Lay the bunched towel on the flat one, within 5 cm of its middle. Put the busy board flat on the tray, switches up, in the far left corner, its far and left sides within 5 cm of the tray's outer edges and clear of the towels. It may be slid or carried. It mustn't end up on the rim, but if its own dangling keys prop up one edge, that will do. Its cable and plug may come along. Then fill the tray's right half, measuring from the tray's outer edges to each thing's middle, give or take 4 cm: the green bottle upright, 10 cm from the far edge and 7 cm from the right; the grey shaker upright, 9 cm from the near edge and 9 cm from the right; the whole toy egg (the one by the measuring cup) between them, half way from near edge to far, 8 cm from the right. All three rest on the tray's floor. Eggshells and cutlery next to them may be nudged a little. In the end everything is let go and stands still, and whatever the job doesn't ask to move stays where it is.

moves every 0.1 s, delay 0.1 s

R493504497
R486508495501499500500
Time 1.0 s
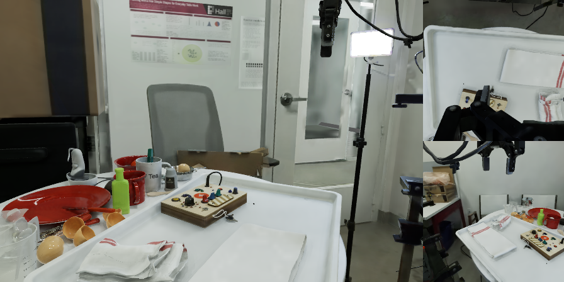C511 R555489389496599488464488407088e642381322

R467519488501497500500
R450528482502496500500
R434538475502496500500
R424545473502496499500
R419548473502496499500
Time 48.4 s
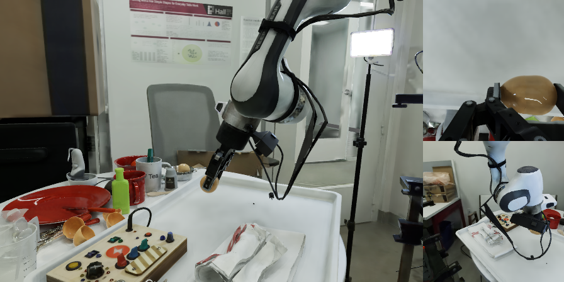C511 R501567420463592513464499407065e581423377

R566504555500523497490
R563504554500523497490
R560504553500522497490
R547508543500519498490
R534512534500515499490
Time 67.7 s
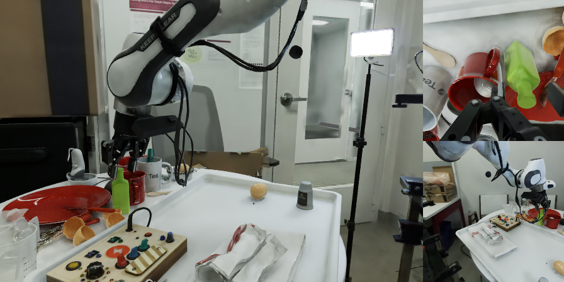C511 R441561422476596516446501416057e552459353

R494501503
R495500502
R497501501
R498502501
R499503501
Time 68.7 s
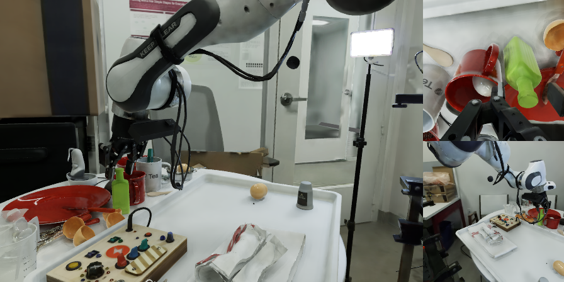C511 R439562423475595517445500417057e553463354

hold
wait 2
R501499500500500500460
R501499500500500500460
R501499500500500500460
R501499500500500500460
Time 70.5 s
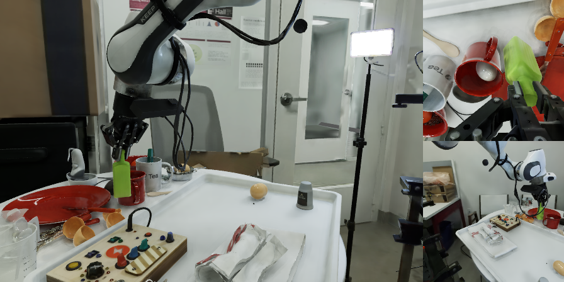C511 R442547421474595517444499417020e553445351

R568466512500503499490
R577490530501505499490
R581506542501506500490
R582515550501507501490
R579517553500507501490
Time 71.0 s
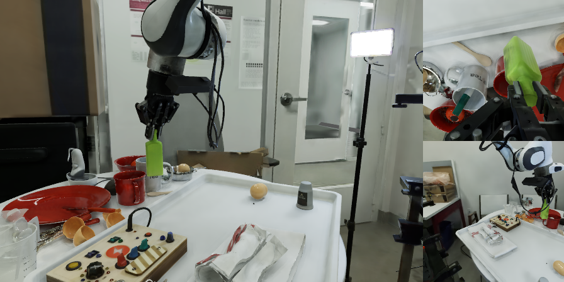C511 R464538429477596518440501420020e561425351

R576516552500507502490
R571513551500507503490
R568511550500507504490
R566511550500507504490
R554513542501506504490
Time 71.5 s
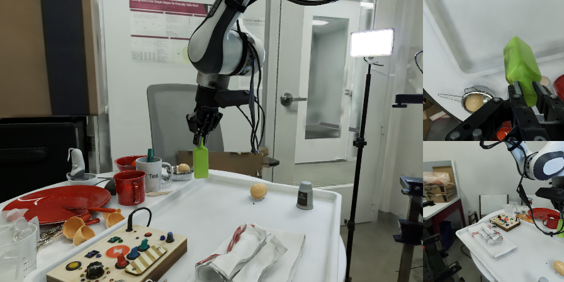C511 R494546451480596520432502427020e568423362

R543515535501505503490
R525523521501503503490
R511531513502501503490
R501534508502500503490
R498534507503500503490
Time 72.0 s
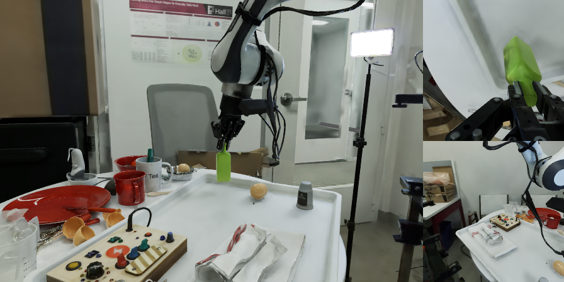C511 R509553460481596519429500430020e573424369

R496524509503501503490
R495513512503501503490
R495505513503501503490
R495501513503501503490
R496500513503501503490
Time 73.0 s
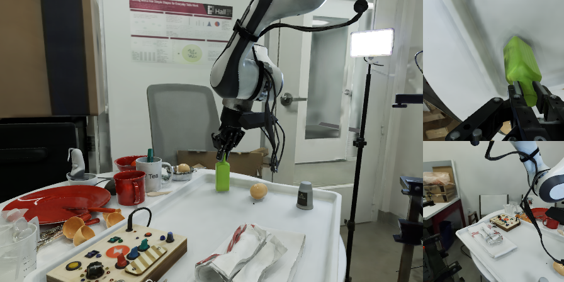C511 R508560462479595522428500430020e571430372

hold
hold
hold
hold
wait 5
R501499499499500499532
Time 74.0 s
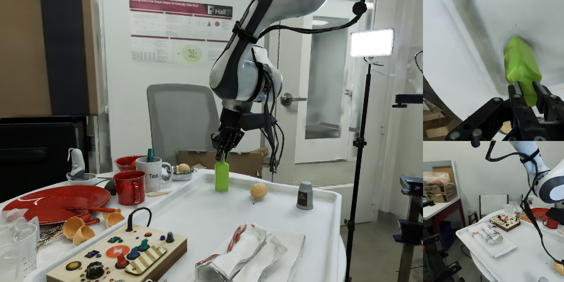C511 R508561462478595523428500430020e571430372

R501499499499500499532
R501499499499500499532
R501499499499500499523
R503486496499500499514
R506474493499500499505
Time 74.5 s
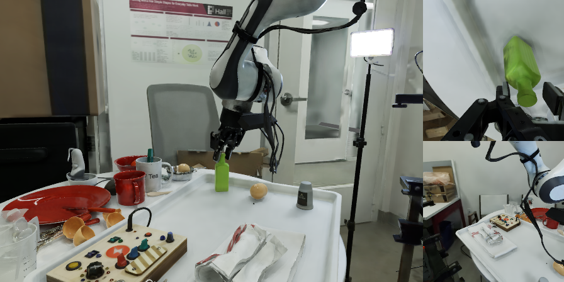C511 R508560462478595523428500430049e571429372

R510452489
R514436485
R514436484
R513443484
R513465485
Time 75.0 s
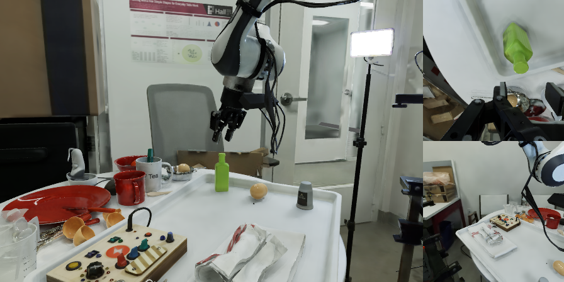C511 R508544462477594523429500430052e574420367

R513484488499500497500
R512498490499500497500
R510504492499500497500
R508504495500500497500
R506502496
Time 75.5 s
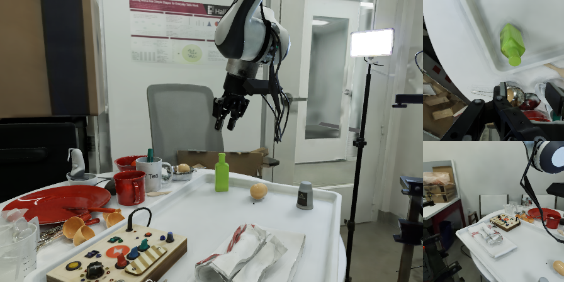C511 R509537460477595522429499430052e577414364

R505500497
R503498498
R502497499
R501497500
hold
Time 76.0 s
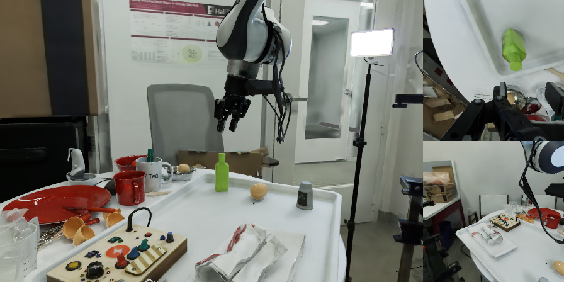C511 R511537459479595522429500430052e577413364

hold
hold
hold
hold
hold
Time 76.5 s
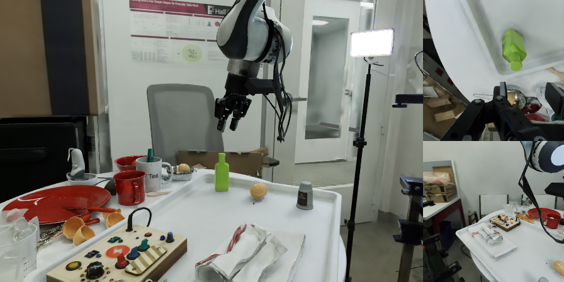C511 R511537459479595522429500430052e577413363

hold
hold
hold
hold
hold
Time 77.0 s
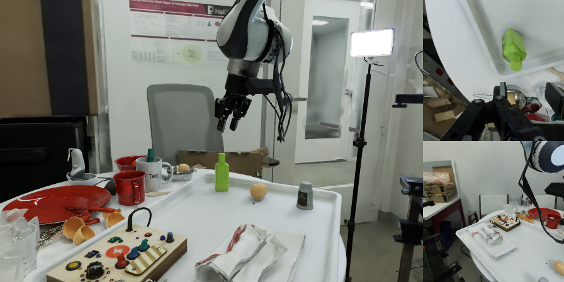C511 R511537459479595522429500430052e577413363

hold
hold
hold
hold
hold
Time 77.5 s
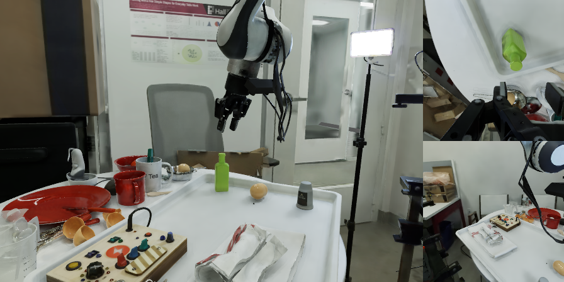C511 R511537459479595522429500430052e577413363

done
